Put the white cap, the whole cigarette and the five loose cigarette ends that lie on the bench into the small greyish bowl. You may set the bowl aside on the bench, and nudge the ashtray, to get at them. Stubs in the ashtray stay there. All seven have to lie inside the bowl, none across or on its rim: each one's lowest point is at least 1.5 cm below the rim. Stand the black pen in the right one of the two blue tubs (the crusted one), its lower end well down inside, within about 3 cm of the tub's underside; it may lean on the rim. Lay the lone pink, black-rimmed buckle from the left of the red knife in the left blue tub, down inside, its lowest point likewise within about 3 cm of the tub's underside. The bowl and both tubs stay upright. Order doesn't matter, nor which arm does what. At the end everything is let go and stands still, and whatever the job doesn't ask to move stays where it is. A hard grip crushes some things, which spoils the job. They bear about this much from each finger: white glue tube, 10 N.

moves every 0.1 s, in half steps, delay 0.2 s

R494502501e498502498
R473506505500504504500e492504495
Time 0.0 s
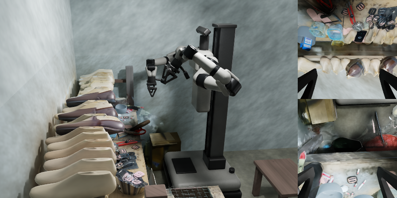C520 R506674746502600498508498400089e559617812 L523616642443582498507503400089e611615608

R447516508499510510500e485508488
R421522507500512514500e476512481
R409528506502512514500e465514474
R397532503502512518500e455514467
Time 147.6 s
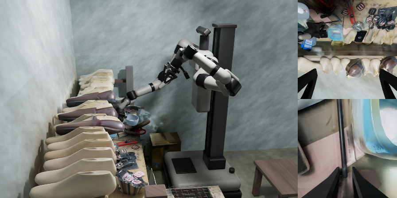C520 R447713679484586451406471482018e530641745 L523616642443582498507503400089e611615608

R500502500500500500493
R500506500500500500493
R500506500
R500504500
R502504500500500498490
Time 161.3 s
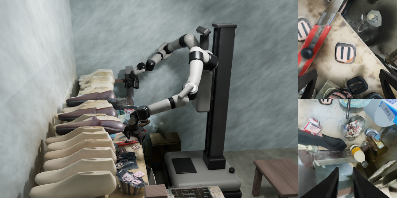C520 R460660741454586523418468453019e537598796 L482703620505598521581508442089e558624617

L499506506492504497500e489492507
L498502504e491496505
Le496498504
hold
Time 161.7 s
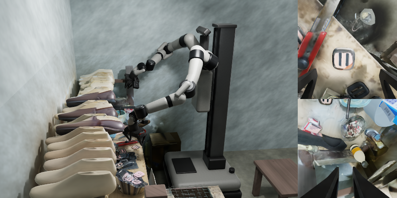C520 R460660741454586523418468453019e537598796 L483706622511598514578500438089e555621619

hold
hold
hold
hold
hold
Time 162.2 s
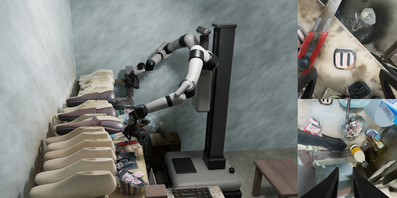C520 R460660741454586523418468453019e537598796 L483706622511598514578501438089e555621619

L494516501500500498476
L490528503500500498476
L488522515504502500489
L492516519
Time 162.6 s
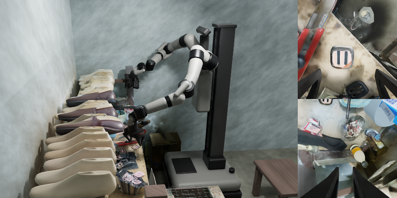C520 R460660741454586523418468453019e537598796 L483708621512599513579498438070e553622621

L497516510
L501516506
L503514508
L501510508
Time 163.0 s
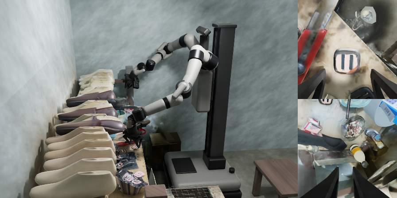C520 R460660741454586523418468453019e537598796 L481712622511599513578499438064e550624624

L501510506
L503514506
L505512507
L505512509
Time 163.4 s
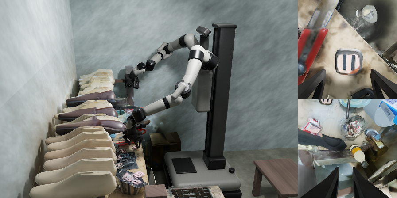C520 R460660741454586523418468453019e537598796 L481713622510599513578500438064e550624625

L503512506
L503510506
L503506508
L503504506
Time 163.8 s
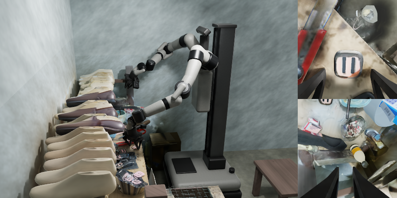C520 R460660741454586523418468453019e537598796 L481714622510599513578500438064e549625626

L501502506
L501502506
L501502506
L501502506
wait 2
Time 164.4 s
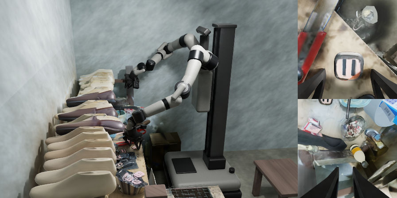C520 R460660741454586523418468453019e537598796 L481715623511599513578500438064e549625626

L500502500
L500504500
L502504500
hold
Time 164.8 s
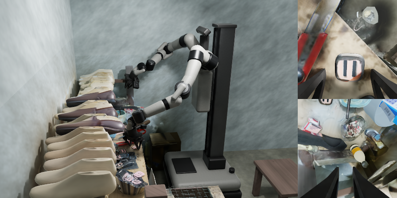C520 R460660741454586523418468453019e537598796 L481715623511598514578500437064e549626626

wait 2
L500504498
L500504500
L500504500
L500504500
L500504498
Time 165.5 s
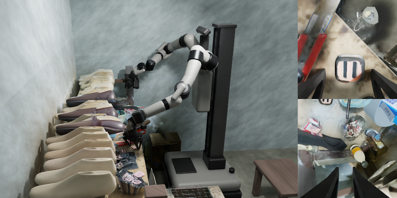C520 R460660741454586523418468453019e537598796 L481715623511598514578501437064e549626627

L500504500
L500504498
L500504498
L500504500
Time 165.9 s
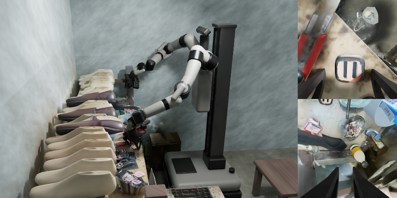C520 R460660741454586523418468453019e537598796 L481715623511598514578501437064e548626627

L500504498
L500504498498500500470
L500504498498500500470
L500502500498498502483
hold
Le498502504
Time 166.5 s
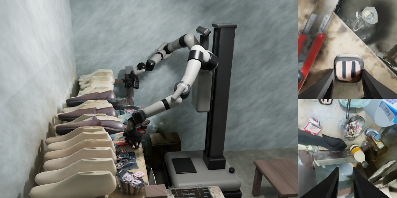C520 R460660741454586523418468453019e537598796 L481715623511598514578500437039e549626627

L502504500e493500507
L500488500500500500506
L502474496
L496454504491512509500
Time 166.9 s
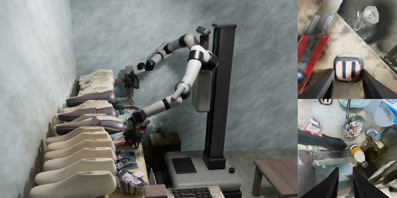C520 R460660741454586523418468453019e537598796 L481715624510599514578501437039e549626626

L492440501482520518500
L478426516479524522500
L467420524479522522500
L452422537479524522500
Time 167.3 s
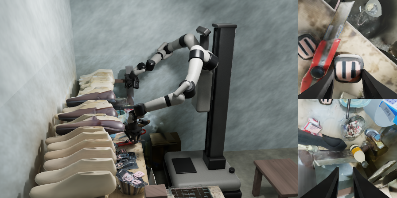C520 R460660741454586523418468453019e537598796 L479707628503600508571503430039e555621619

L439422539479524524500
L437430543479524524500
L436436551481526522500
L433436559481526524500
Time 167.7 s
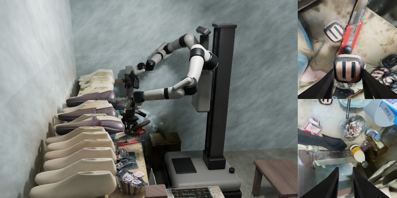C520 R460660741454586523418468453019e537598796 L471694635489599497559504420039e557616617

L433434563481528524500e471500525
L461460540489516513500
L486484517498504504500
L498494496
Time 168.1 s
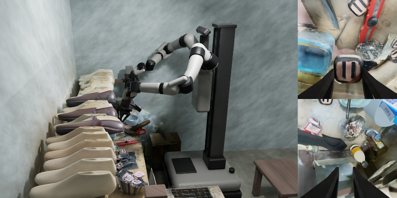C520 R460660741454586523418468453019e537598796 L457682647470595488542501409039e551615620

L501496492
L501494492
L501496490
L501496494
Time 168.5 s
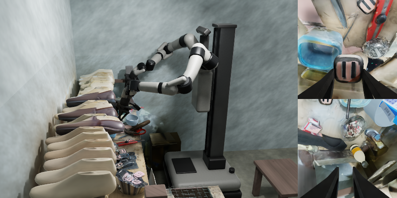C520 R460660741454586523418468453019e537598796 L456681649469594489541502409039e550616622

L498496498
hold
hold
hold
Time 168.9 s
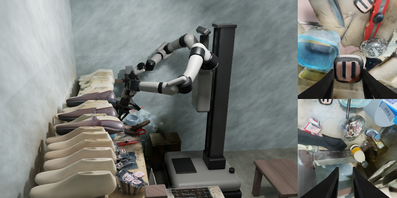C520 R460660741454586523418468453019e537598796 L457681648470594487541501409039e550615621

hold
L491504509497508506500
L480512518497516510500
L466524536499520512500
L456534553499520510500
L471526541501512506500
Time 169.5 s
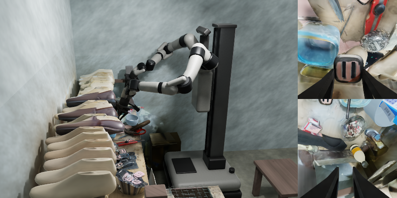C520 R460660741454586523418468453019e537598796 L453680648464592486536499407039e550616622

L471528539502512504500
L461540540499514506500
L459544542499512506500
L463548540503512506500
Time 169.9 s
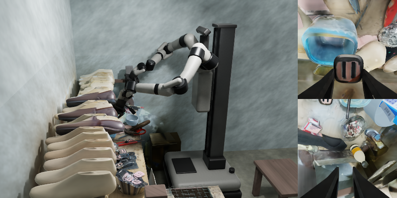C520 R460660741454586523418468453019e537598796 L445685653457589487527499404039e544619629

L466560520501512506500
L473556505502506502500
L479544508
L482526516
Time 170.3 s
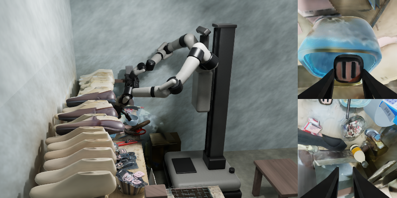C520 R460660741454586523418468453019e537598796 L439695657453588489520499402039e539622639

L484514516
L489508513
L493508507
L495504508502502500514
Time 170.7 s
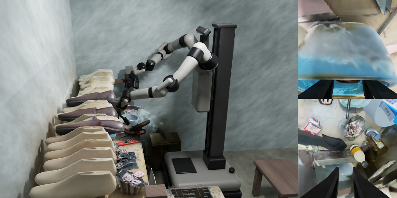C520 R460660741454586523418468453019e537598796 L436702657453588490520500402039e534622647

L499502508502502500507
L499500508
L502502504
L501502506
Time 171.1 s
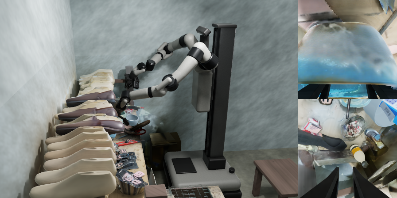C520 R460660741454586523418468453019e537598796 L435703657453588490520500402047e533622649

L499502506
L499502506
L508488505
L514476504
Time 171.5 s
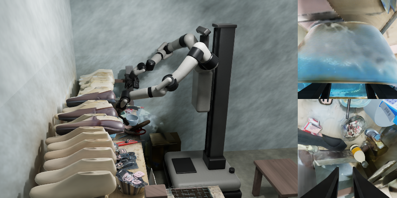C520 R460660741454586523418468453019e537598796 L435703658453588491520501402046e534622648

L525462497
L536460482494498497500
L548454471
L559454460e547472419
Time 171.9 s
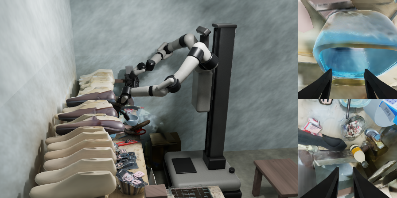C520 R460660741454586523418468453019e537598796 L436694662451587493519503402046e537621641

L563452439e554460417
L559446420494496499500
L554436411496496502500
L557436408
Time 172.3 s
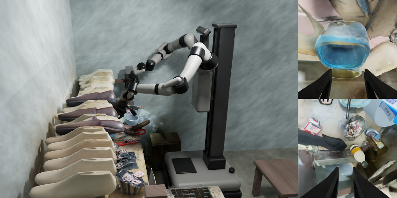C520 R460660741454586523418468453019e537598796 L448685657453588494518503402046e547617626

L535464436
L510486469
hold
hold
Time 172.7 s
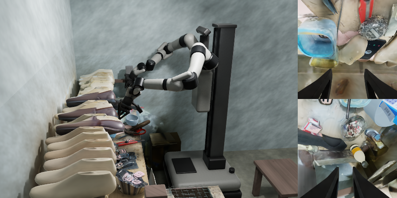C520 R460660741454586523418468453019e537598796 L456675642453588491520500402046e556608615

hold
hold
hold
hold
hold
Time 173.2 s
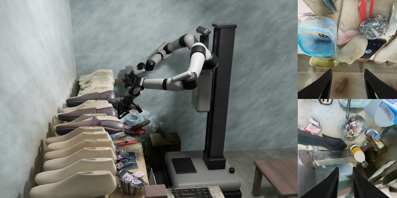C520 R460660741454586523418468453019e537598796 L456674642452588491520501402046e556608615

hold
hold
hold
hold
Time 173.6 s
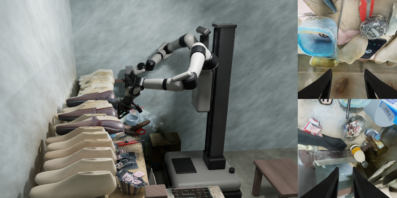C520 R460660741454586523418468453019e537598796 L456674642452587491520501402046e556608615

hold
hold
hold
hold
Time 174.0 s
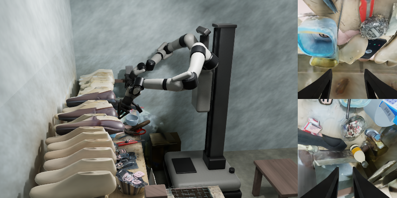C520 R460660741454586523418468453019e537598796 L456674642453588491520501402046e556608615

hold
hold
hold
